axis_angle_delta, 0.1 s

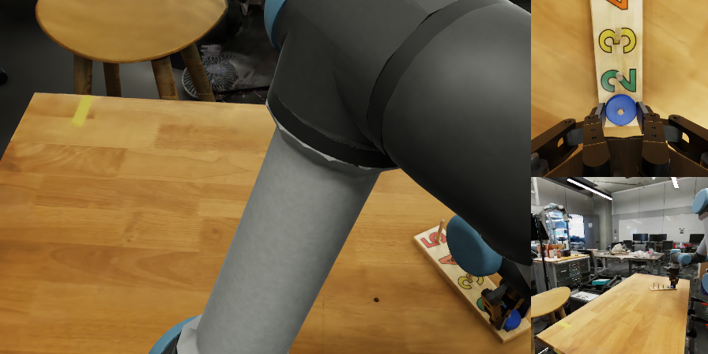R 377 -301 33, 0 0 -100, 55 -84 0, 35. Camera -194 -3 865, 69 7 -72, 10 -99 0

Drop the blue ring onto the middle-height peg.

position: -0.1 0.1 0.4; gripper: 0.0
